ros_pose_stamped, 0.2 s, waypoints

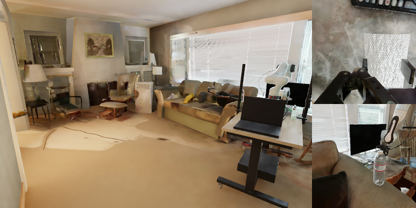R 535 -103 47, 0 -1 -100, 99 10 0, 57. Camera -2720 -219 770, 77 60 -23, 61 -79 0
pose: {position: {x: 0.5349, y: -0.1034, z: 0.0474}, orientation: {x: 0.669, y: 0.743, z: -0.002, w: 0.005}}
gripper: {position: 0.0572}

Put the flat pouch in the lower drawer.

pose: {position: {x: 0.5475, y: -0.1289, z: 0.0374}, orientation: {x: 0.665, y: 0.747, z: 0.001, w: -0.003}}
gripper: {position: 0.0883}
